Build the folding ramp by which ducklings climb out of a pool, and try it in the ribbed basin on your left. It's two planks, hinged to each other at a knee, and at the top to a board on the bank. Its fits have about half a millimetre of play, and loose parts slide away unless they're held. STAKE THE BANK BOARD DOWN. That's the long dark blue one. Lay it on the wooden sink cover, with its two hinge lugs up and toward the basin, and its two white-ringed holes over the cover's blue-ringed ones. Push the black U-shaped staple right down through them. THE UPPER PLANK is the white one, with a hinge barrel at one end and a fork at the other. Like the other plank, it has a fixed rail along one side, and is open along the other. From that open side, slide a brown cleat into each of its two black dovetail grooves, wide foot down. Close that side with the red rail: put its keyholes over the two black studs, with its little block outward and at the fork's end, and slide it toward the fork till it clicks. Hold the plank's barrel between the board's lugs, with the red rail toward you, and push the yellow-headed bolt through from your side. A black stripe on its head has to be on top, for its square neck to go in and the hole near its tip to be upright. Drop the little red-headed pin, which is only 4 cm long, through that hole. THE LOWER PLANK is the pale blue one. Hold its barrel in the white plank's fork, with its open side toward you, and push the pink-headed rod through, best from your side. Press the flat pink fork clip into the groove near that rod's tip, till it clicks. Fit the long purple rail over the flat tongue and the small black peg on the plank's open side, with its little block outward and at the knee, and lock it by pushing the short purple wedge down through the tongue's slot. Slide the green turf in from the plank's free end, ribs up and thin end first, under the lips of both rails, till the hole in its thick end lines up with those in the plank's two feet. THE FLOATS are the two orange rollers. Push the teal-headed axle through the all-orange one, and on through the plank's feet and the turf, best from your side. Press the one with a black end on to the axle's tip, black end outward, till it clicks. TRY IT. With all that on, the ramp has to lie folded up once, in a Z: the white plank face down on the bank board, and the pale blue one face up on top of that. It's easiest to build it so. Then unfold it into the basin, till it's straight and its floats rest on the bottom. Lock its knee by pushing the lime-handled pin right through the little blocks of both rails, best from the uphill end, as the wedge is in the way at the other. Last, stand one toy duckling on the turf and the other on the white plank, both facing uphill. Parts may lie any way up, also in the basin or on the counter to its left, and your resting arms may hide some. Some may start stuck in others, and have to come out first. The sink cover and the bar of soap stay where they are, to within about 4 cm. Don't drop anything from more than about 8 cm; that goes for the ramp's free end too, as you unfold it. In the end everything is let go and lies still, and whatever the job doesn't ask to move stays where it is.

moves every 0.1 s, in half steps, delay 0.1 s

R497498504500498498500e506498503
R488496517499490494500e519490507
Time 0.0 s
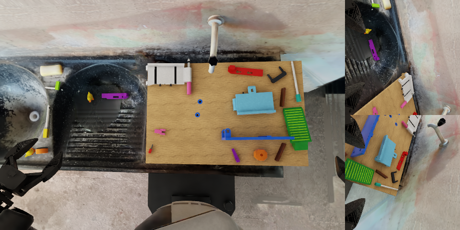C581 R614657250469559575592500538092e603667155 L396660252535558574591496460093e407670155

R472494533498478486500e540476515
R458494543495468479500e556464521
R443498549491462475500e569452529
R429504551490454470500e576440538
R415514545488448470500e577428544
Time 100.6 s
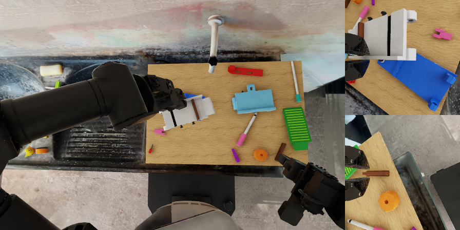C581 R589699238511597523410500543015e629630155 L500681288537593507471504596006e422574243

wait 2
R498512500500500500507
R498524500500500500507
R498530498500502500506
R499532496
R500532498
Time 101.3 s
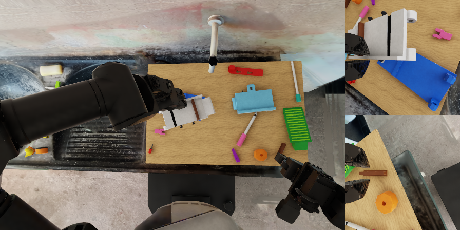C581 R589703238512596524410500544021e629631155 L500681288537593507471504596006e422574243

R502530500
R502522500
R500520502
R501522504
R501514504
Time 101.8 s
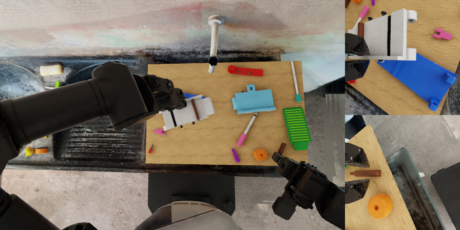C581 R590710238511597523410500544022e629631156 L500681288537593507471504596006e422574243

R502504502
R501500504500500500478
R500500502500500500478
R500498502500500500486
R500498502502500500494
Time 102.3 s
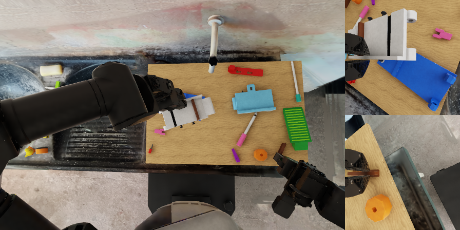C581 R590711238511597523410500544006e629631157 L500681288537593507471504596006e422574243

R500500502502500500494
R500500500500500500494
R500490498
R500478500
R500456502
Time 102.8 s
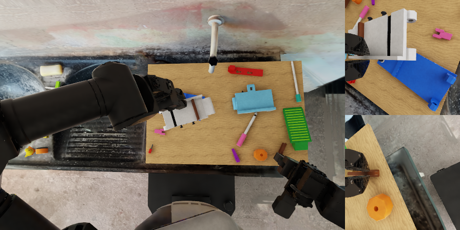C581 R590709238511597523410500544006e629631156 L500681288537593507471504596006e422574243

R500442502
R501434504
R503432504
R503458506
R503486506
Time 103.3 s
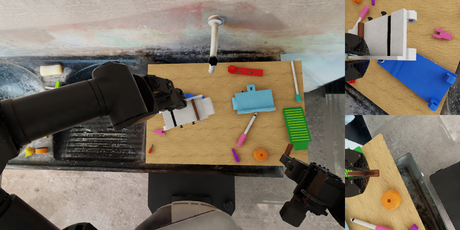C581 R590695238511597522410500544006e629630156 L500681288537593507471504596006e422574243

hold
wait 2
L502500500500496500495e500500500
L504500499500486498495e498496498
L506500497501474496495e497494494
L501502494500464498495e495492493
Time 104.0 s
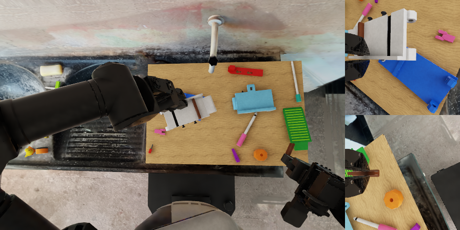C581 R590694238511597523410500544007e629630156 L502681288537592512461504592006e421573243

L491504493498462500495e495492493
L485504492498466502495e495492493
L485504494497478504495e497496496
L495504495498492502495e500498500
L498502498
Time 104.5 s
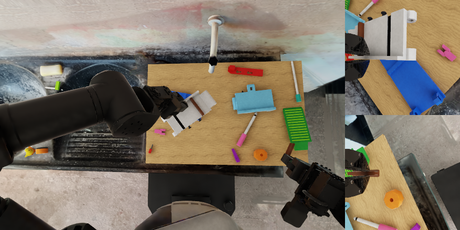C581 R590694238511597523410500544007e629630156 L500681287533592519441504581006e421572241

hold
hold
hold
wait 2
R496496503500498500494e505496507
R486490514500488498494e514482528
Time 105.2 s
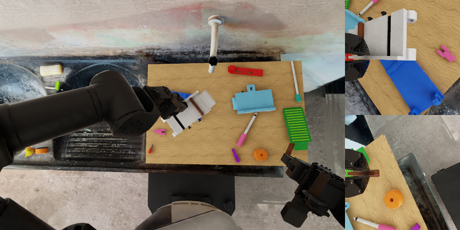C581 R590694238511597523410500543007e630628159 L499681287533593519440505580006e421572241

R470482528502476498494e527464556
R455476536503468496494e532450581
R439472536501460496494e531442603
R417472533500454498494e523438620
R402476527500452500494e509440630
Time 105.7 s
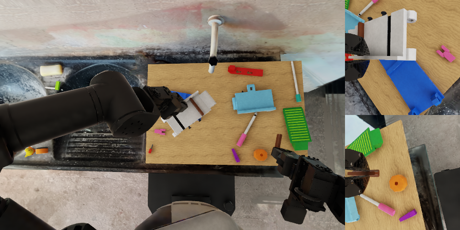C581 R575688247505596528401501513007e635618178 L499682287533593519440505580006e421571241

R391482514498452502494e495448630
R389486500496454503494e484458623
R401490489496462503494e478468606
R425492488497470504494e477476580
R451496488497482504494e484488546
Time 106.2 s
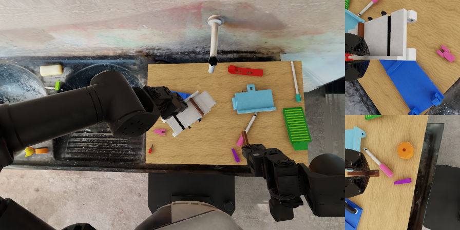C581 R550684247491596525403498476007e633608204 L499682287533593519440505580006e421571241

R483500494498494500494e493496521
R494502497
hold
hold
hold
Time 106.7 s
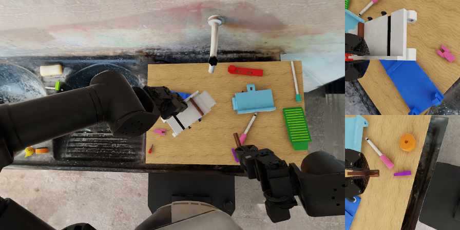C581 R547684246491597524404498473007e632607209 L499682287533593519440505580006e421571241

hold
hold
R492500503500496502494e497496510
R470496512498488502494e483488538
R440490524496480503494e462476576
R410484526495474505494e443466599
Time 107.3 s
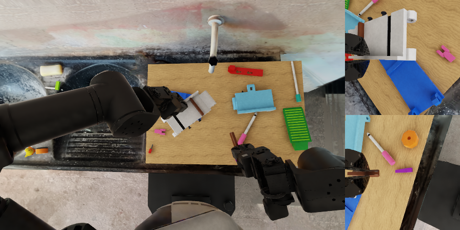C581 R540683248487597521406495466007e627604217 L499682287533593519440505580006e421571241

R392482522495468505494e423460607
R382478511493466507494e412458601
R387478501493470507494e410464585
R406482494495478505494e421472564
R441488492497486504494e449482538
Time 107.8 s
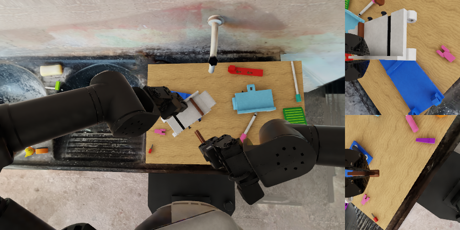C581 R515679250478597511417487445007e610596238 L499682287533593519440505580006e421571241

R476494499500494502494e478492515
R496498503
hold
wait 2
R498498502
R497500504
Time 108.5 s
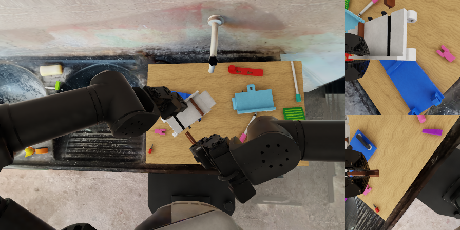C581 R510678249476597509420486442007e605594242 L499682287533593519440505580006e421571241

R497500504
R497500504
R497500504
hold
R498500502
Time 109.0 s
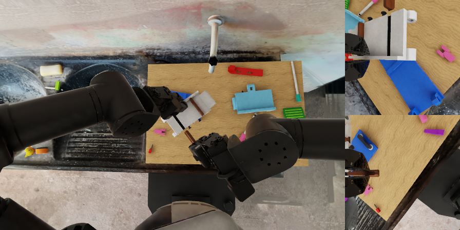C581 R509678250476597510420486442007e604594242 L499682287533593519440505580006e421571241

R497500504
R496500503
R496500503
R497500504
hold
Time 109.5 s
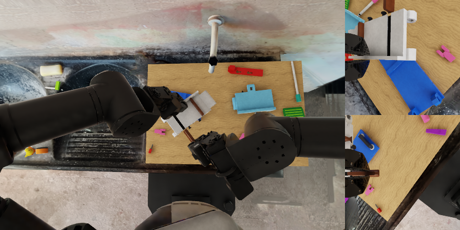C581 R508678251476597510420486442007e603594243 L499682287533593519440505580006e421571241

R498500502
hold
R496500501
R496502501
R498502502
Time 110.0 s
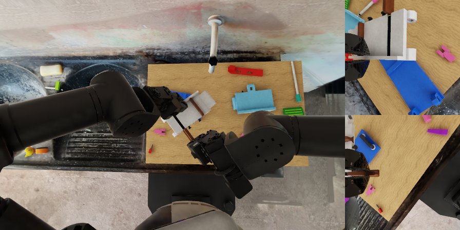C581 R507678252476597510420486442007e603594243 L499682287533593519440505580006e421571241

R498502502
R498500502
R497500504
R497502504
R497502504
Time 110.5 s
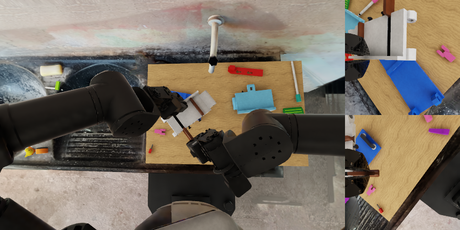C581 R507678253476597510420486442007e602594244 L499681287533593519440505580006e421571241

R497500504
hold
hold
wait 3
R493502509
R485502520
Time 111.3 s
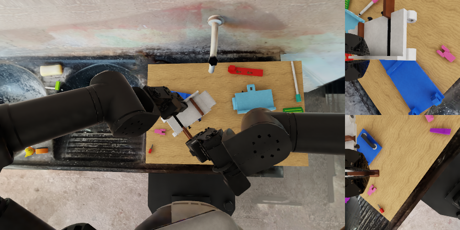C581 R506678254476597509420486442007e601594244 L499681287533593519440505580006e421571241

R483502524
R483502522
R485502520
R487502519
R490502515
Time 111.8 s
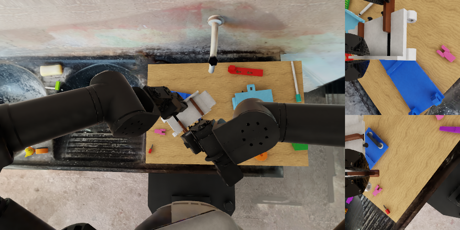C581 R502678259476597509420486442007e597594247 L499681287533593519440505580006e421571241

R490502513
R490502513
R490500513
R492500511
R492502511
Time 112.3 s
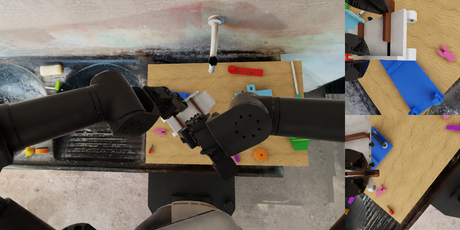C581 R500678262476597509420486442007e594594248 L499681287533593519440505580006e421571241

R493502509
R495500509
R495500507
R495502507
R495502507
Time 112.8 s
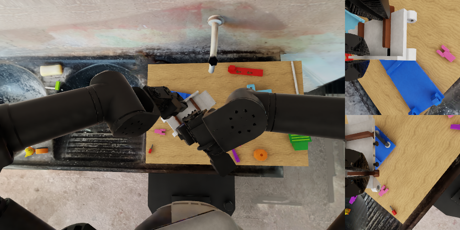C581 R498678264476597509420486442007e592594249 L499681287533593519440505580006e421571241

R497500506
R497500506
R497500506
R497500506
R497500506
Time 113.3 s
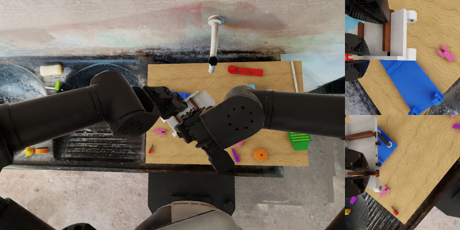C581 R497678266476597509420486442007e591594250 L499681287533593519440505580006e421571241

R497502506
R497502506
R497500506
R497500506
R497500506
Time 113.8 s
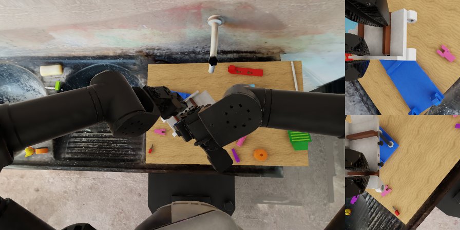C581 R497679267476597509420486442007e590594250 L499681287533593519440505580006e421571241

R497500506
R497500504
hold
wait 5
R500500502500500500514
R500500502500500500509
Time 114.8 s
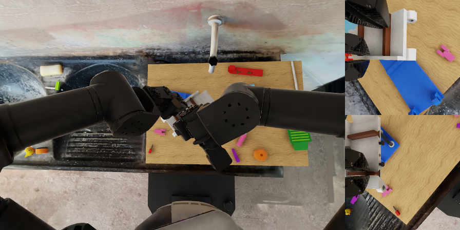C581 R496679267476597509420486442007e589594250 L499682287533593519440505580006e421571241

R500500502500500500507
hold
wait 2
R505474495
R511446491
R510418499502500500529
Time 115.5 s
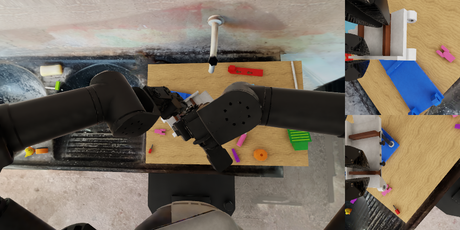C581 R497674266476597508420485442015e590591249 L499682287533593519440505580006e421571241

R508408501502500500529
R514398502504500501521
R520396501504500501507
R512436504
R503478506
